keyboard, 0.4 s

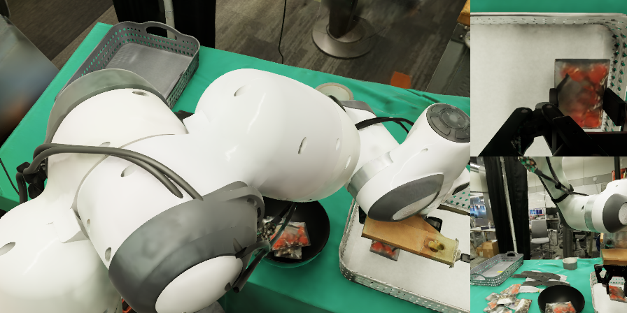R 285 851 392, 2 100 -1, -93 3 37, 46. Camera 961, 0 83 56, 100 0 0

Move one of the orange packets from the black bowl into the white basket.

> d7 f42 x14
